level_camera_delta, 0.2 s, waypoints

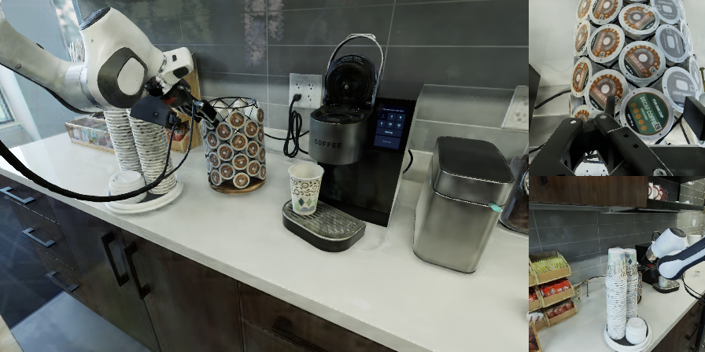R -165 224 754, 40 73 55, -80 -1 61, 66. Camera 460, -1 47 88, 100 2 0

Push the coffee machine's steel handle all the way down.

R520430450500500500495
